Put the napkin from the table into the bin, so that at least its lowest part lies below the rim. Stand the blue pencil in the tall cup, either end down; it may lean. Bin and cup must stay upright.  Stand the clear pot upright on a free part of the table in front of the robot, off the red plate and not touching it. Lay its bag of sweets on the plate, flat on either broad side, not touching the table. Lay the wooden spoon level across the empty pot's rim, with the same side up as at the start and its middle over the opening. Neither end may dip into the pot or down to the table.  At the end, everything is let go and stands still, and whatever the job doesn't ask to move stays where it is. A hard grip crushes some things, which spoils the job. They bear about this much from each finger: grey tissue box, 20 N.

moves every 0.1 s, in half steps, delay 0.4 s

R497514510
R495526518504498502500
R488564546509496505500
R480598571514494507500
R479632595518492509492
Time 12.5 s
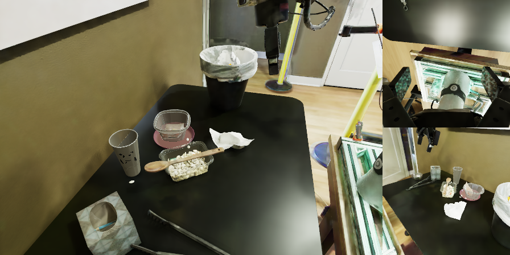C537 R552561384515594468534526590089e644474348

R477652607518490509492
R476660614520490510494
R475662617520490510500
R473660616521488508493
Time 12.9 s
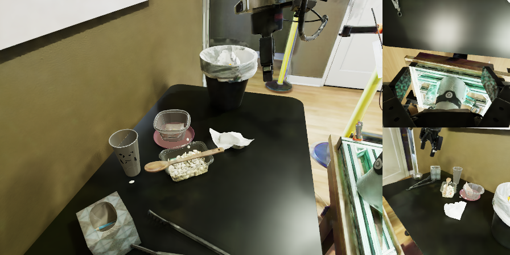C537 R549569389513595472533523591088e641474350

R472660618522488509493
R471658615522488509492
R472658613521488508500
R474656605519488507500
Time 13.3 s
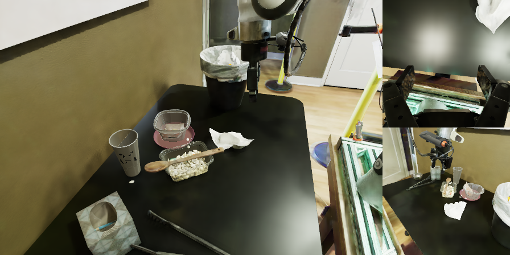C537 R546592404508598481530516594081e629474356

R472654600516490508500
R470648586513492509493
R468644576512494508493
R473618554508494506494
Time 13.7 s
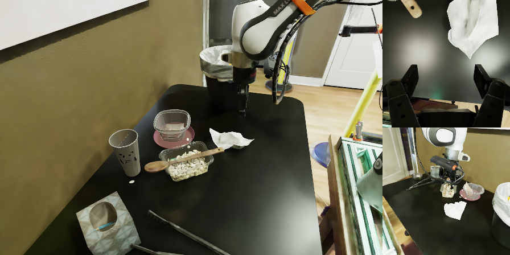C537 R542615419504600492525507597073e613479364

R475592537504496504500
R477554524
R479522519
R481504515
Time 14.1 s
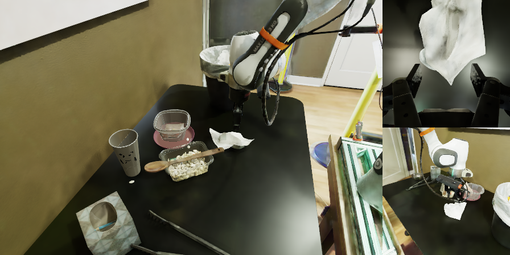C537 R541637430502600498522501597066e597487373

R484494514
R486494511
R488496510
R489498508
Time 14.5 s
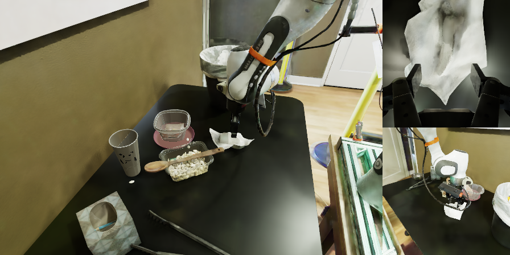C537 R540647432502600499522500598066e590494377

R495498506
R496500503
hold
hold
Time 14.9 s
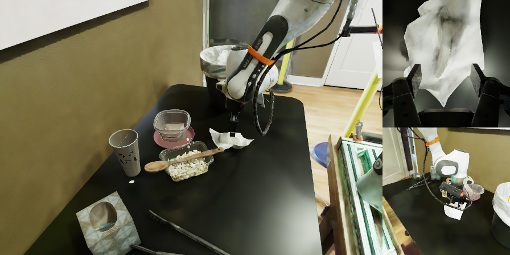C537 R539646433501600500521500598066e590494378

hold
hold
hold
R496516503
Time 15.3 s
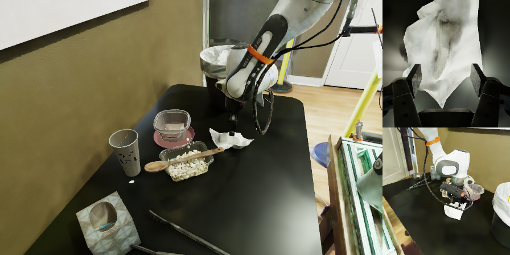C537 R538646434500600500521500598066e590494378

R493530505
R493552505
R495570506
R497568505
R497560505
R498536504
R498516504
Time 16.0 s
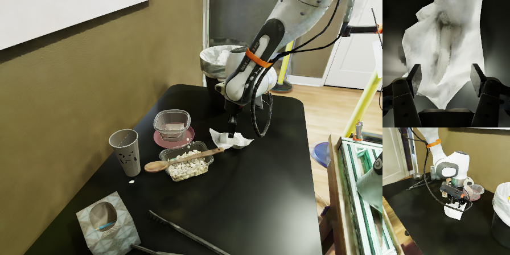C537 R538650434500600500521500598066e589496379

R499502502
R500494500
R501494498
R502492496
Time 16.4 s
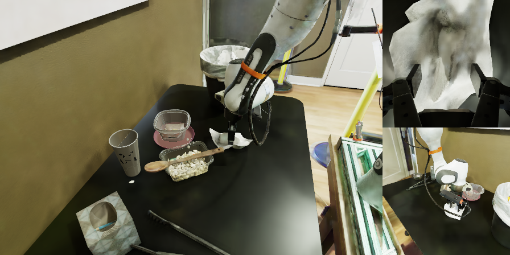C537 R538658434500600500521500598066e585502383

R502492496500498500460
R502492496500500500460
R502492496500500500460
R502492496500500500460
R502492496500500500460
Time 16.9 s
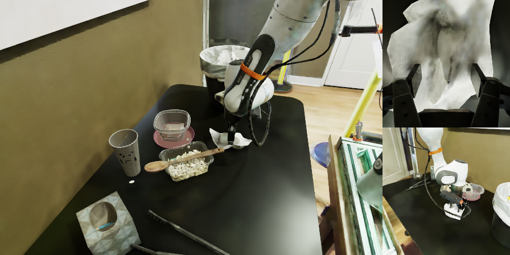C537 R538659434500600500521500598064e584502383

R502492496500500500468
R502494496500500500478
R504494497500500500484
R504496496500500500485
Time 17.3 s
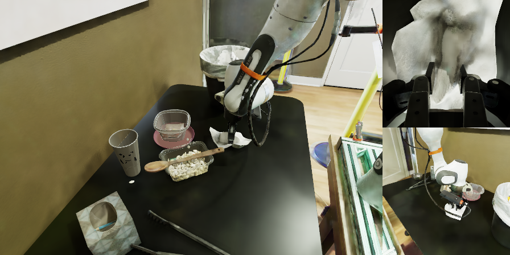C537 R538659434500600500521500598032e584502383

R505496494498500499485
R504498496
R504500496
R504500497
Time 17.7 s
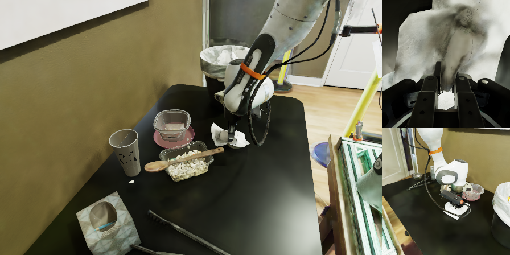C537 R538658434500600500521500598015e584502383

hold
hold
hold
hold
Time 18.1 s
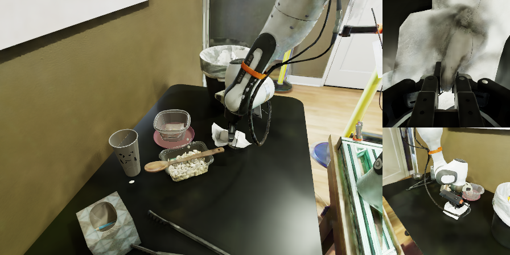C537 R538658434500600500521500598015e585502383

hold
R500484500
R500468500
R500424504500502500490
R503384508
R507344521504508502490
R510318530505514503490
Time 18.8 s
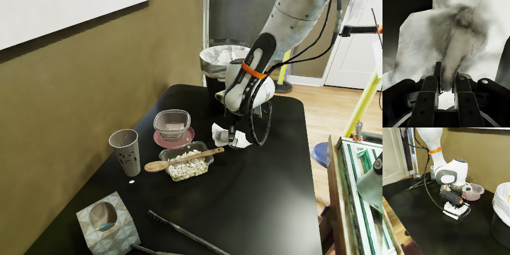C537 R538658433500600500521500598015e585501382

R513308536507522504490
R516308539508526506490
R515314541508528506490
R515320541508528506490
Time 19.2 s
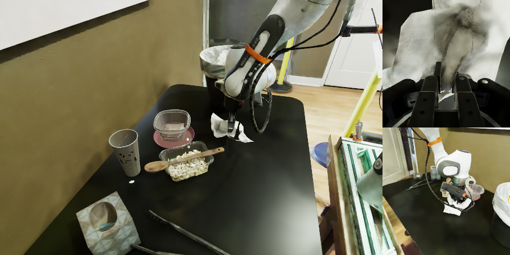C537 R537643436498600500522501598015e592493378

R512324547509530505490
R507324553509530505490
R502328571511532505490
R499334587510534507490
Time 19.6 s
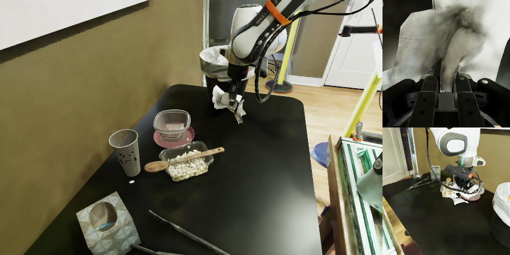C537 R538614444494600504532499595015e607482370

R498356615512538508490
R499376640512540506490
R498412669512542506490
R494442690512544506490
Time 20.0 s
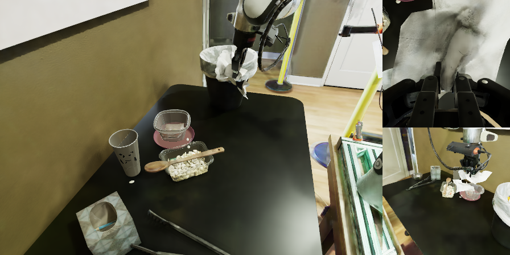C537 R539587451489599508544497590015e620477364

R487480704511544505490
R479508711511544505490
R472534710511542505490
R470548707511540505490
